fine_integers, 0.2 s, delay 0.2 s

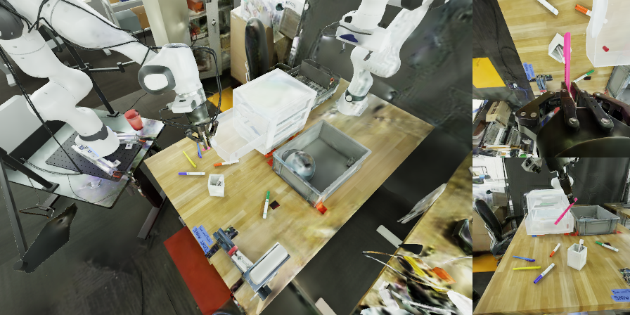R 620 -37 316, 25 -24 -94, 69 72 0, 9. Camera 861 -492 924, -16 57 -81, 97 26 0
61969,-3699,31637,10472,26016,-1925,918

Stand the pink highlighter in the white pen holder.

64230,-4307,28904,6986,23830,-2661,0
